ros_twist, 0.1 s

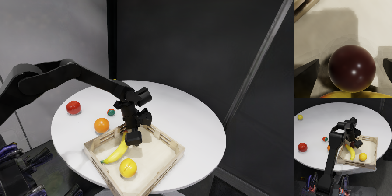R 492 -151 32, 21 -19 -96, -74 -67 -3, 78. Camera 127 -410 475, 75 47 -47, 58 -81 11

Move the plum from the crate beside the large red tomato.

twist: {linear: {x: -0.009, y: 0.002, z: -0.018}, angular: {x: -0.03, y: 0.04, z: -0.06}}
gripper: {position: 0.076}
